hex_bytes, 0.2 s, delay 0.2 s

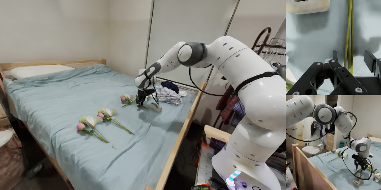R 27 511 873, 0 100 -2, -57 -2 -82, 51. Camera 537, 4 42 91, 100 -10 0

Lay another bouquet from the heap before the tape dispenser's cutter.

7F880080380C7F57FEFDE
